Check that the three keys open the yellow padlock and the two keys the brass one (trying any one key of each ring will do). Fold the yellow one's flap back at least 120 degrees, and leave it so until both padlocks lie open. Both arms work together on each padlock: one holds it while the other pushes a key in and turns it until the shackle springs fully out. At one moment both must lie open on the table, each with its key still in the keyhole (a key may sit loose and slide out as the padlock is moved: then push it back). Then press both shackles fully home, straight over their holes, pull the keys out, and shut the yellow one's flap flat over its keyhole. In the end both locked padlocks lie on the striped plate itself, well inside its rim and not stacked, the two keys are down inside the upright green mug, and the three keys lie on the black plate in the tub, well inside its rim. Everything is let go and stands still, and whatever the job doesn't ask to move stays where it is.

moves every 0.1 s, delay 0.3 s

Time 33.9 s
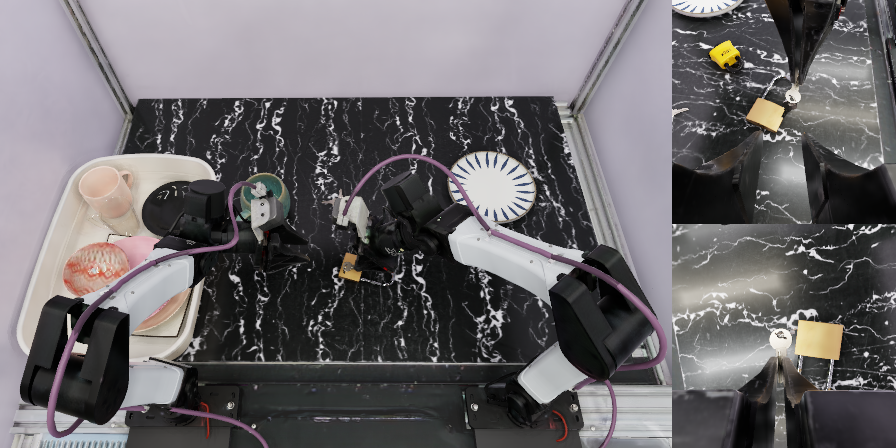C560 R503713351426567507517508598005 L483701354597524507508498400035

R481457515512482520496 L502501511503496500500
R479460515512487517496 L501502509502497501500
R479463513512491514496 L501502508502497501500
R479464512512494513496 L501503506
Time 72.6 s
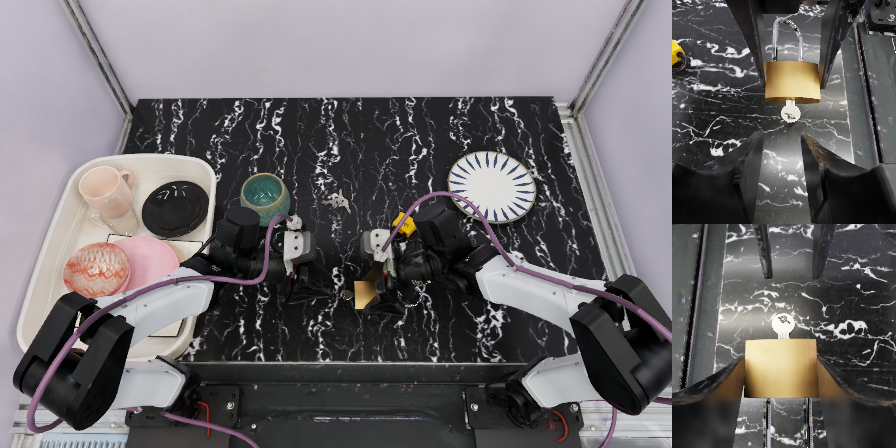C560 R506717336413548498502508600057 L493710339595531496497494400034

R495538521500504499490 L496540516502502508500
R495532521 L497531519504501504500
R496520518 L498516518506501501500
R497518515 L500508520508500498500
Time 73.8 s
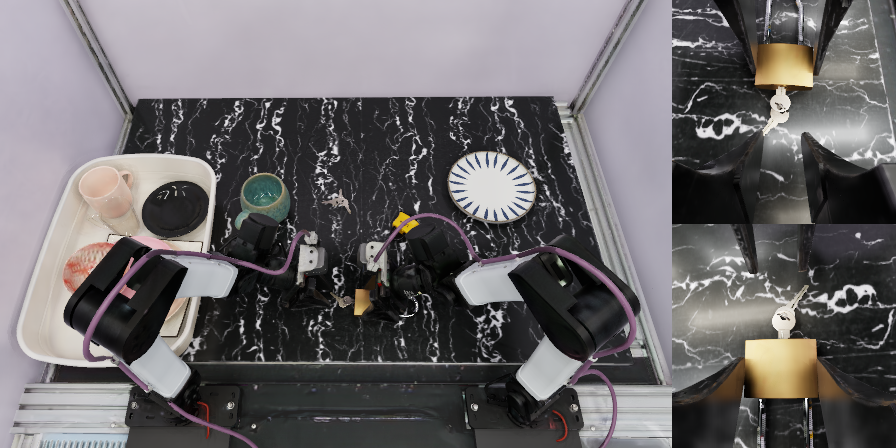C560 R506735342415552504511510599057 L492730343590543491493494400034

R494505506 L501498508504502498500
R496505503 L501496505504502498500
R496505503 L501496504504502498500
R496505503 L501497503503501498500
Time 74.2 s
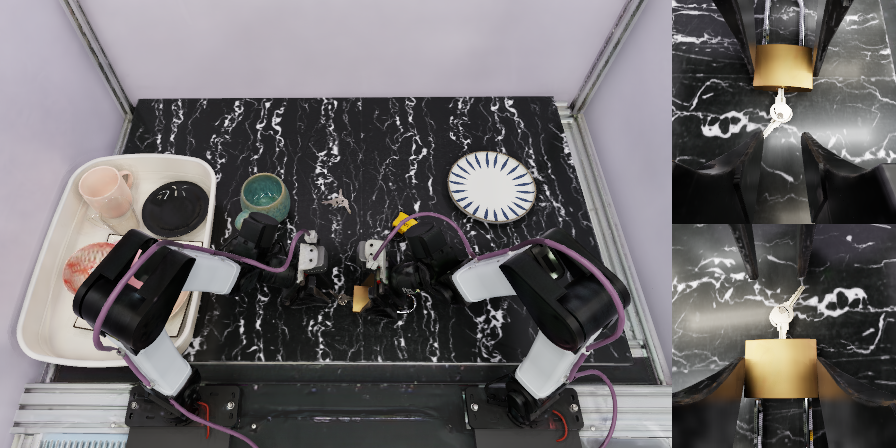C560 R505736344414551505510508599057 L492732345590542492493494400034

R496505503 L500497502502501498500
R497505502 L500498502
R499505499 L500498501
R501505498
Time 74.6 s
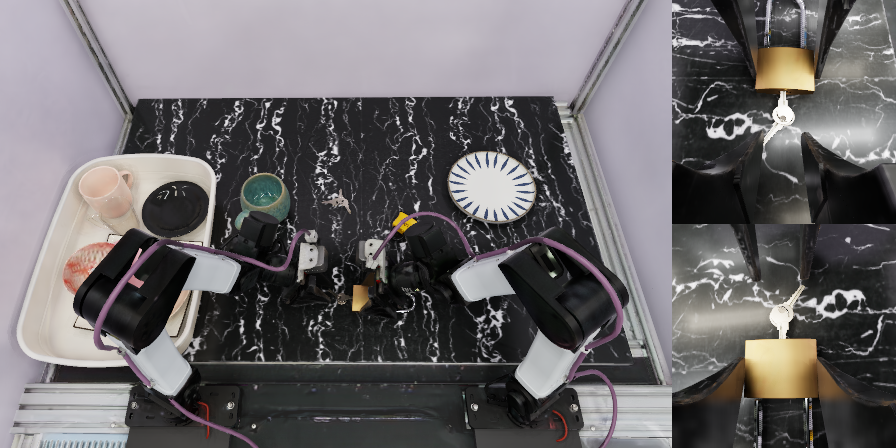C560 R505736345414550505510508599057 L492731346590542492493496400034

R501505498
R501505497
R502505497
R502505497
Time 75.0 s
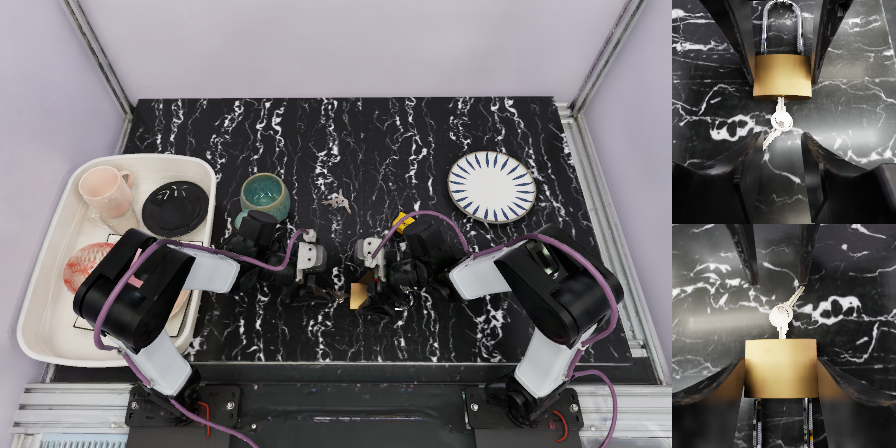C560 R504736345413549504509507599057 L492731346591541492492497400034

R502505497
R502505497 L503504501500499503475
R503505497 L506507502501499506475
R503505497 L506511502501499506473
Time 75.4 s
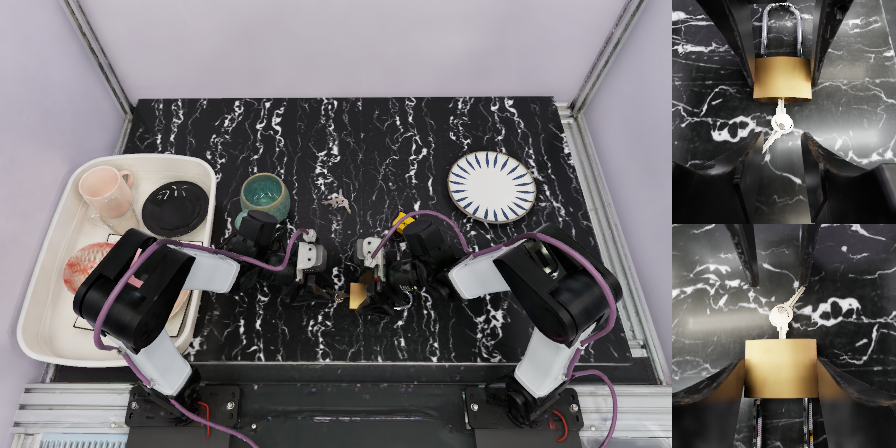C560 R504736346413549504508507599057 L492731346591540492492498400034

R503504497 L506514503501498506491
R503504497 L503514501500498505500
R503504497 L504511502500498504500
R503504497 L506508502501498503500
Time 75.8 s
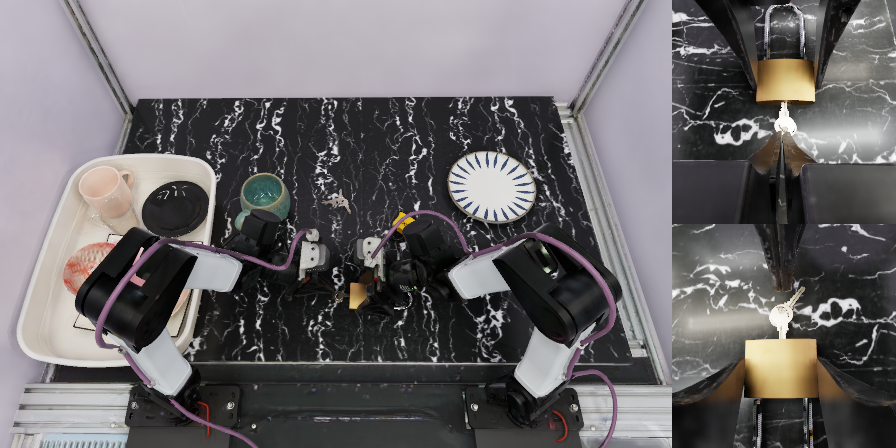C560 R504736346413549504508507599057 L493731347591542492492499400002

R503504497 L508506502501498503500
R503504497 L509505502
R503504498 L510503502500498502500
R503504498 L510502503
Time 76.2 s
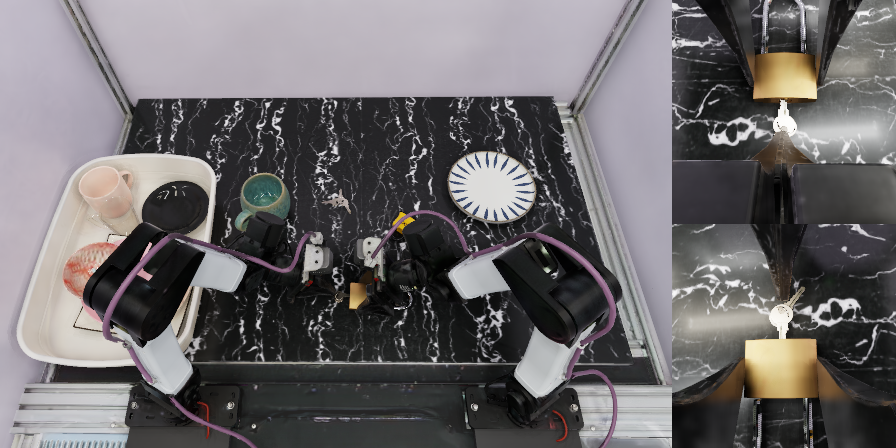C560 R504736346413549504508507599057 L494734347590543492492498400000

R503504497 L509502503
R503504497 L509501503
R502504497 L509501503
R502504498 L508501503502499502500
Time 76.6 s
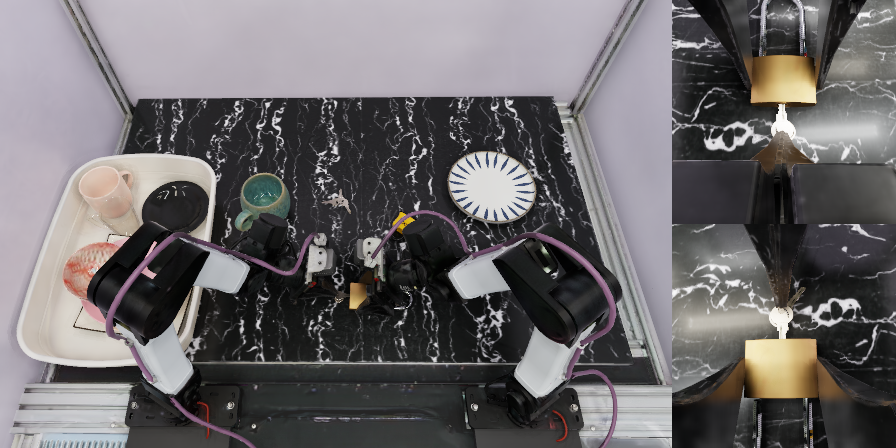C560 R504736346413549504508506599057 L495735346590544492492497400000

R503504498 L508501503502499502500
R503504498 L508501503502499502500
R503504498 L508501503
R502504497 L508501503
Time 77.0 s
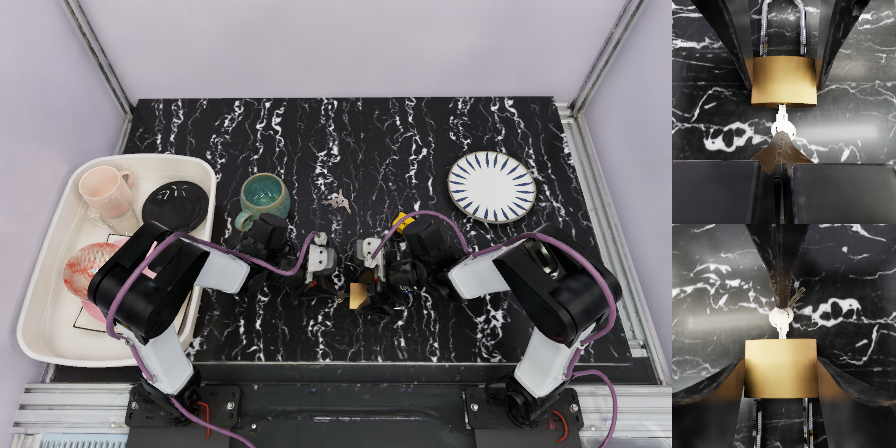C560 R504737346413549504508506600057 L495735346589544492493496400000

R502504497 L503496503502499502517
R503504497 L498490503502499502517
R503504498 L493485503502500501533
R503504498 L487482500501500502519
R503504498 L490483500501500501513
R503504498 L493488499
R503504498 L497495497
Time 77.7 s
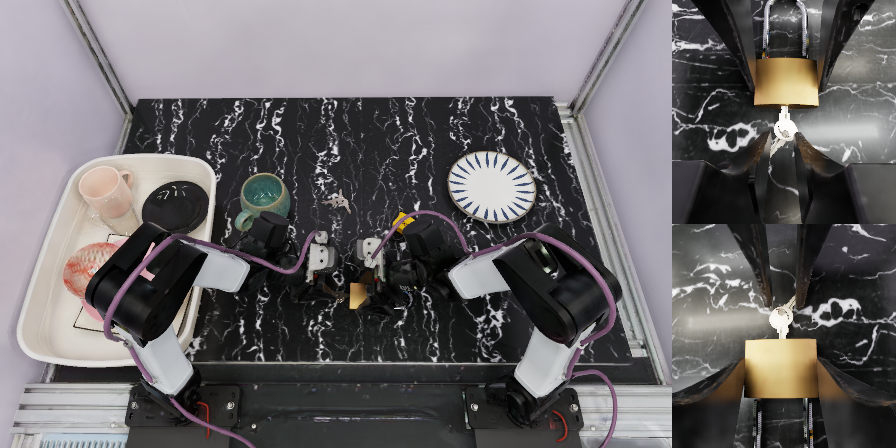C560 R504737346413549504508506600057 L495733347589545493493497400028

R502504497 L498498496
R502504497 L499497497
R502504497 L499496498
R503504498 L499496499
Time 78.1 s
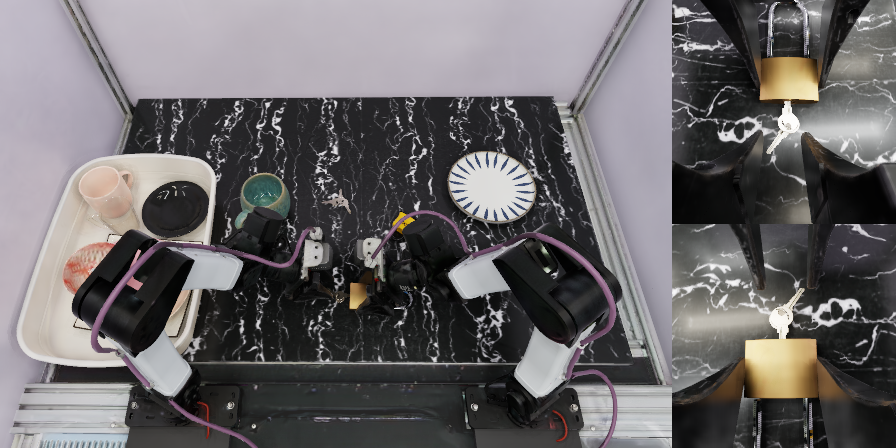C560 R504737346413549504508506600057 L493731348589545494493499400035

R503504498 L500495500
R503504498 L501496501
R503504497 L500498501
R503504498
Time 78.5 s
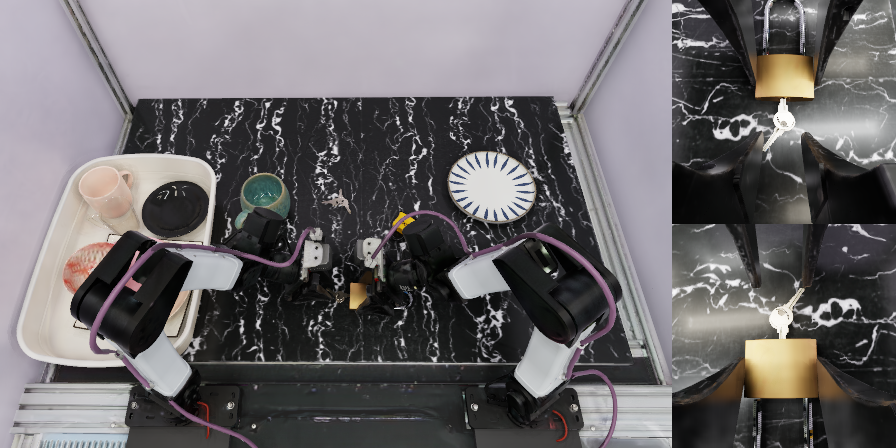C560 R504737346413549504508506600057 L493730347589546493493497400035

R503504497
R502504498
R502504497 L506503500
R503504498 L510506499
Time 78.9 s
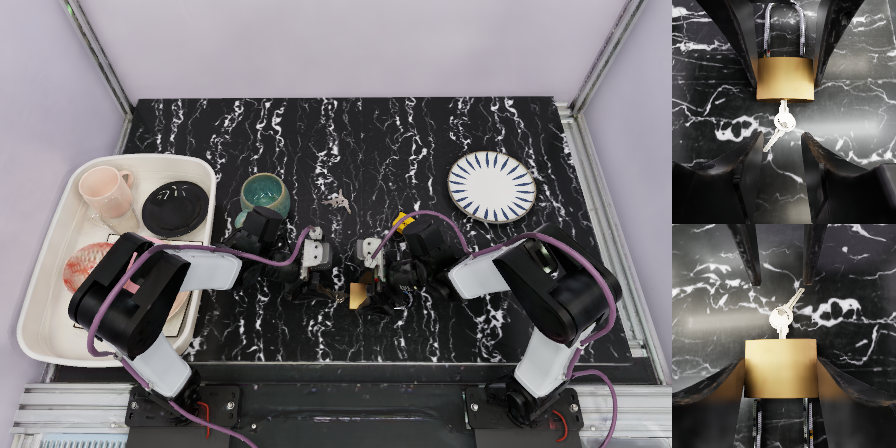C560 R504737346413549504508506600057 L493730347589545493493498400035

R503504498 L514508500501499500500
R503504498 L512509500
R502504497 L511513500
R502504497 L508515501500497502500
R502504498 L507517501499497502500
R503504498 L506519500499497502500
